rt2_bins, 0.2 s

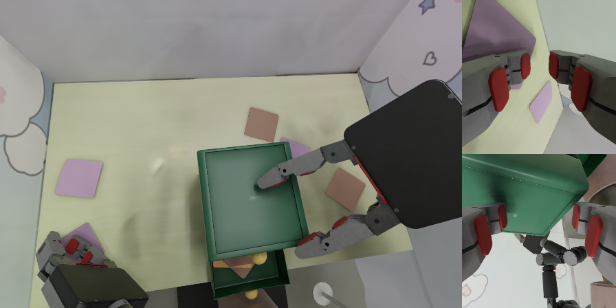R 274 -36 246, -26 61 -75, -94 -33 6, 106. L 269 437 33, 45 67 -59, 32 49 81, 35. Camera 285 102 629, 26 -14 -95, -11 -99 12

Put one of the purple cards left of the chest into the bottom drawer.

0 128 128 128 128 128 128 1 129 129 125 128 128 128 165
